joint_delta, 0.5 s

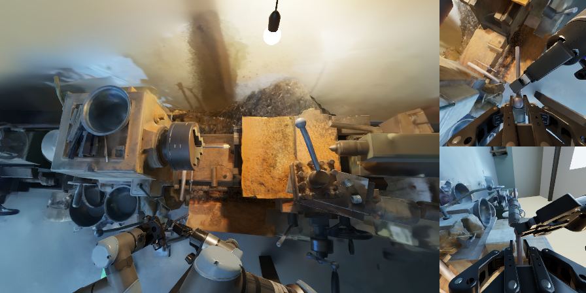R joints -34 -142 -131 91 95 -85, 418 173 123, 48 87 -4, 10 -1 100, 25. L joints -69 -78 -131 -61 79 87, 403 201 133, 8 -18 -98, -92 -40 0, 25. Camera 506 -167 1050, 24 11 -97, -7 -99 -13

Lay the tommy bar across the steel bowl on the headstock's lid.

R488498476528512500509 L500500500500500500476
